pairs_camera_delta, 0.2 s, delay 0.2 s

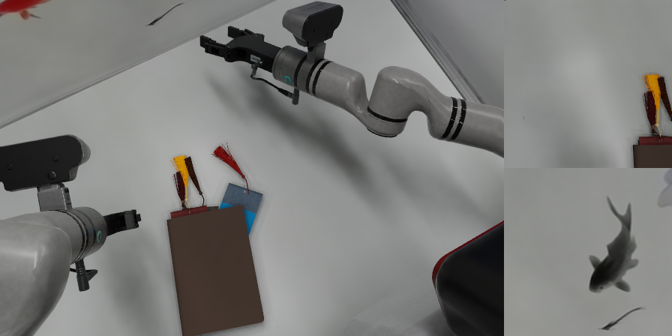R -53 -226 734, -75 -44 49, 65 -44 62, 64. L -201 78 619, -4 4 100, 98 -18 5, 21. Camera 806, 0 -28 -96

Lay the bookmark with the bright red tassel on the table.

R: position x=-49 y=+101 z=+2 rotation rx=-10.2 ry=+7.8 rz=-10.0 | L: position x=+0 y=+0 z=+0 grip=+1
